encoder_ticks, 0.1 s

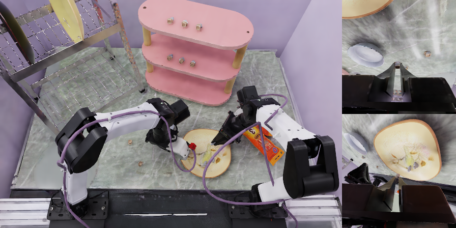R joints 8 83 50 -48 -26 44, 220 -174 94, 9 45 -89, -53 -74 -43, 9. L joints -53 110 80 -59 -1 66, 234 52 63, 2 -2 -100, -87 49 -3, 13. Camera -174 7 947, 51 -2 -86, -1 -100 1
2139,2988,2617,1503,1754,2547,9,1441,3300,2957,1381,2040,2800,13

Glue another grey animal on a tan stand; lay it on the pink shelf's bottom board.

2032,3001,2590,1519,1556,2343,2,1505,3498,3267,1232,2042,2614,7
